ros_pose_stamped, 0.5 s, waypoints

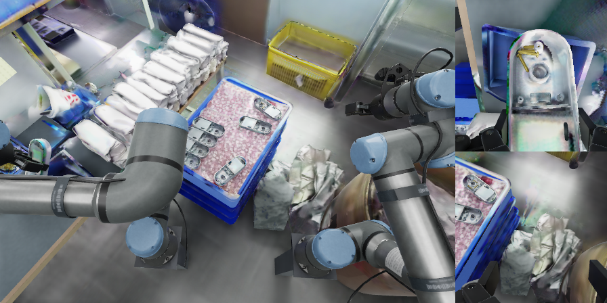R 377 -369 424, 48 0 -88, -2 -100 -1, 87. L 185 657 330, 25 -11 -96, 44 90 1, 66. Camera -136 39 1046, 49 2 -87, 6 -100 1
right_pose: {position: {x: 0.3771, y: -0.3695, z: 0.4236}, orientation: {x: -0.968, y: 0.010, z: -0.249, w: 0.000}}
right_gripper: {position: 0.0872}
left_pose: {position: {x: 0.1851, y: 0.6566, z: 0.3304}, orientation: {x: 0.223, y: 0.965, z: -0.028, w: 0.134}}
left_gripper: {position: 0.0664}

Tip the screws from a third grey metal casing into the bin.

right_gripper: {position: 0.0873}
left_pose: {position: {x: 0.1849, y: 0.6551, z: 0.3295}, orientation: {x: 0.219, y: 0.945, z: -0.055, w: 0.237}}
left_gripper: {position: 0.0361}
